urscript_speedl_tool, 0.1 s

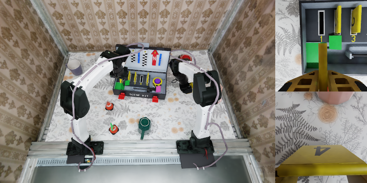R 324 843 527, 56 83 -1, -1 0 -100, 55. L -108 737 539, 1 95 32, 99 3 -11, 7. Camera 901, -1 86 51, 100 1 0

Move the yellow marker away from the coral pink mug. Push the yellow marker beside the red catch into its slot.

speedl(in_tool([-0.031, -0.002, 0.046, 0.00, 0.00, 0.00]), a=5) # right
rq_move(132) # right
speedl(in_tool([0.045, -0.039, 0.115, 0.06, -0.02, -0.02]), a=5) # left
rq_move(255) # left
